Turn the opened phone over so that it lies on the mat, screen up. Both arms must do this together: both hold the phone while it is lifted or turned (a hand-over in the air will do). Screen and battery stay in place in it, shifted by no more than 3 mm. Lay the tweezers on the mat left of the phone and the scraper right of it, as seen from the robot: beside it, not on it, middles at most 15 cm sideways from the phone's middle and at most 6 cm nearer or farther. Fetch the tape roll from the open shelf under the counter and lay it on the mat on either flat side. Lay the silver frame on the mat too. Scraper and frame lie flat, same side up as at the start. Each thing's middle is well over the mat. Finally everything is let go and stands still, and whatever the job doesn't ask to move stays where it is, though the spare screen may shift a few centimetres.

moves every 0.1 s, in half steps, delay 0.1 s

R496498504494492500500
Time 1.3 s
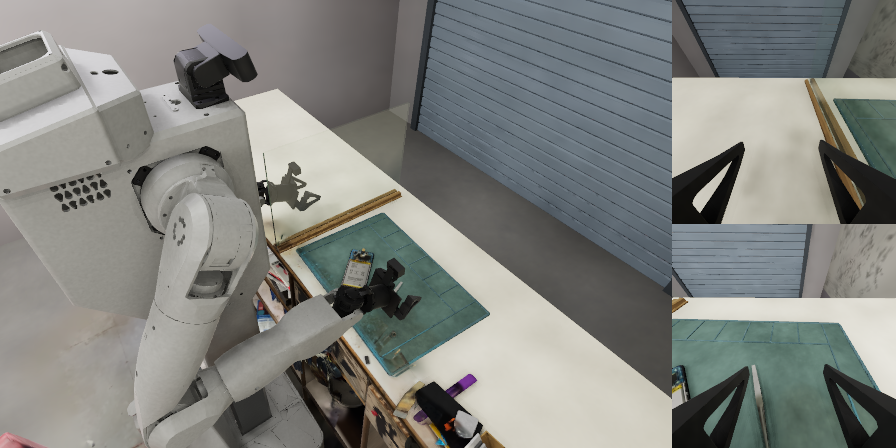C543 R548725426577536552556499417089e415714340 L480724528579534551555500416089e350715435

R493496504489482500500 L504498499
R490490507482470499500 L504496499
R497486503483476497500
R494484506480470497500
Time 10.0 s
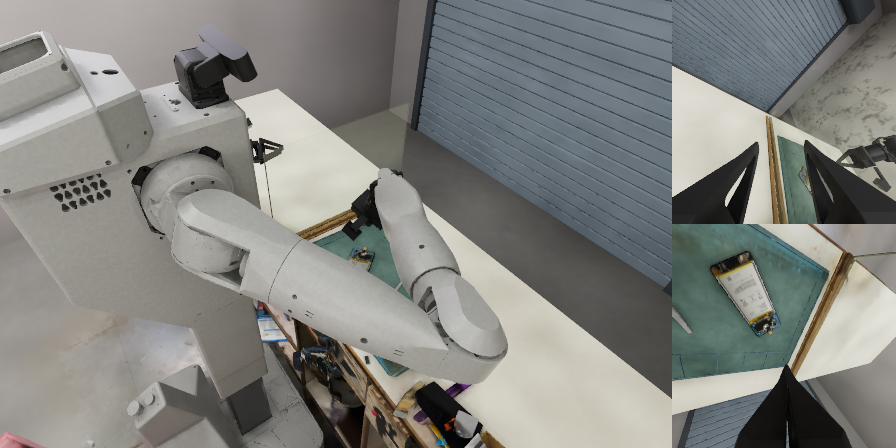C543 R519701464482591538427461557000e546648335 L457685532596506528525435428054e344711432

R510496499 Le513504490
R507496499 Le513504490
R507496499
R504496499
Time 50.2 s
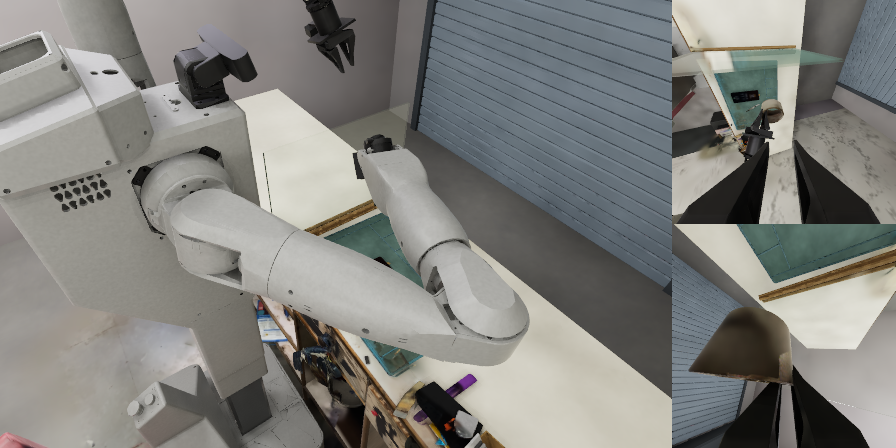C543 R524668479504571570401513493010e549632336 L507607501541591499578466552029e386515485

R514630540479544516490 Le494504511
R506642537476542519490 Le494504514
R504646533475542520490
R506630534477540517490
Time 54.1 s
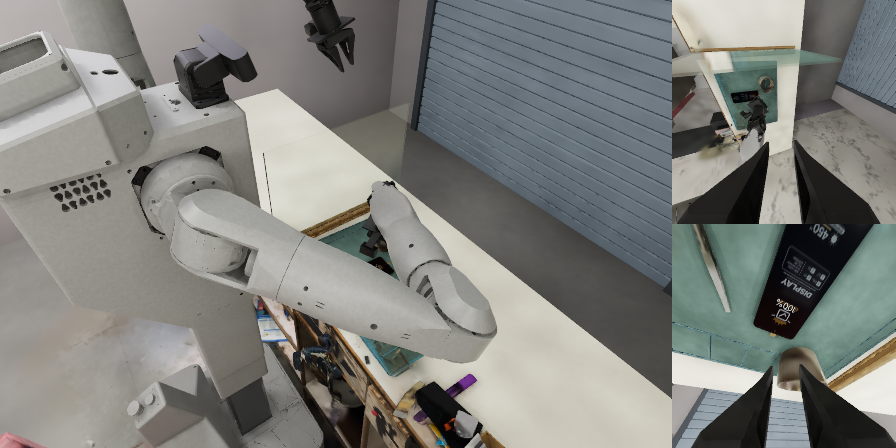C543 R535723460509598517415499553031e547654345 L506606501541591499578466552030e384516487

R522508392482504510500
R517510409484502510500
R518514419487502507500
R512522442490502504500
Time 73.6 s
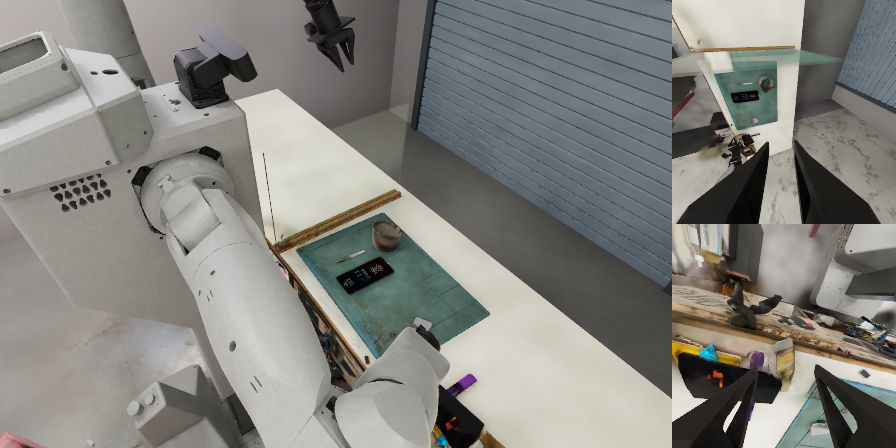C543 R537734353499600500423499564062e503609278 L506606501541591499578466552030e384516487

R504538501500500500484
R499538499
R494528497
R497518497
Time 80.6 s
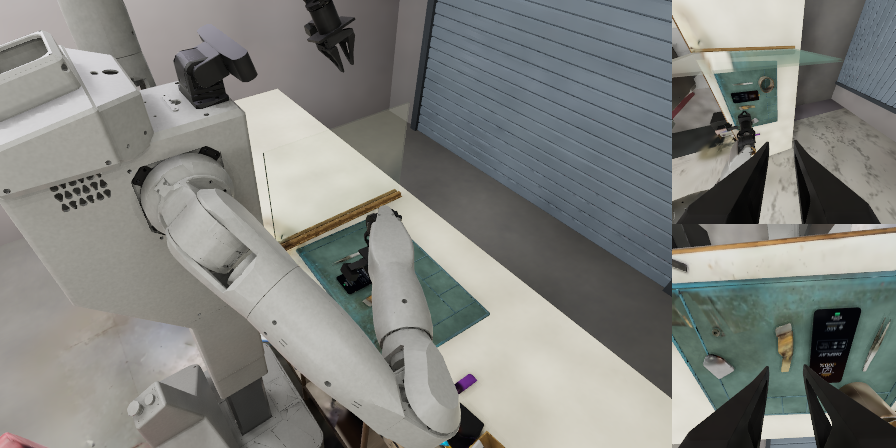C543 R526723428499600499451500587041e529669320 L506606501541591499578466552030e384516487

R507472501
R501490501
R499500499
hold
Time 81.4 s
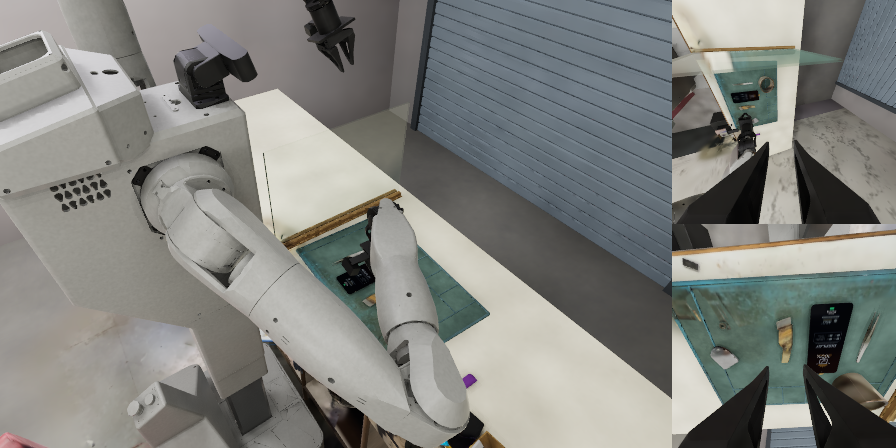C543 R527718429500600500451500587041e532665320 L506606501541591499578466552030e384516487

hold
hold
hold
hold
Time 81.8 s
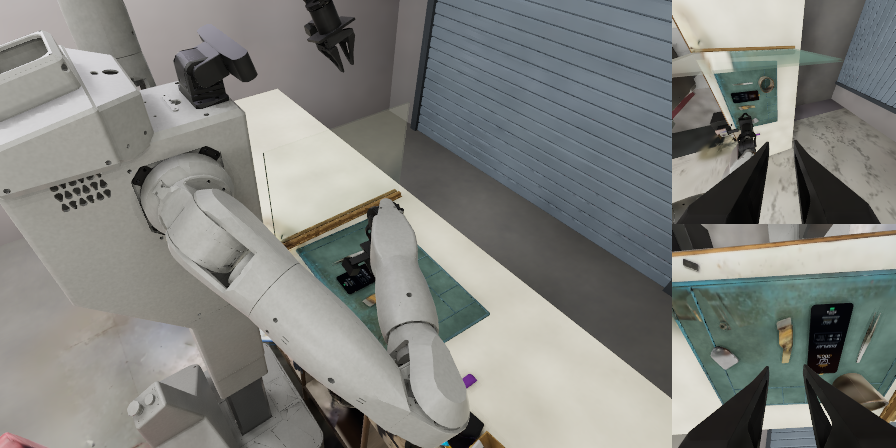C543 R527718429500600500451500587041e531665320 L506606501541591499578466552030e384516487

hold
hold
hold
hold
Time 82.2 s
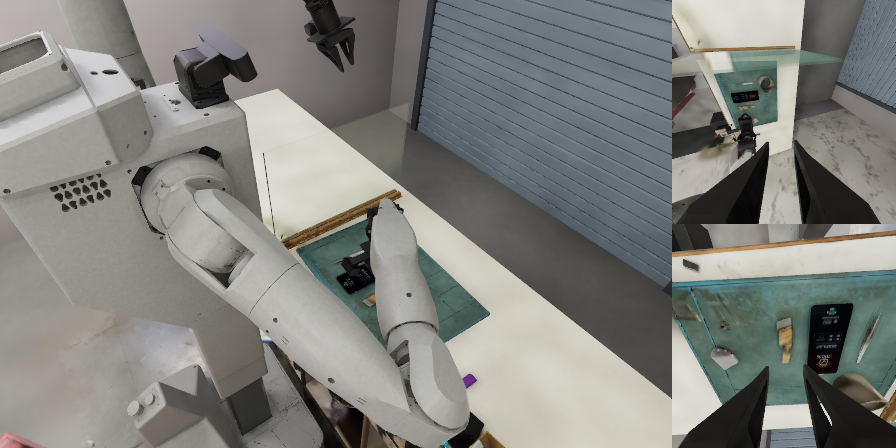C543 R527718429500600500451500587041e531665320 L506606501541591499578466552030e384516487

done
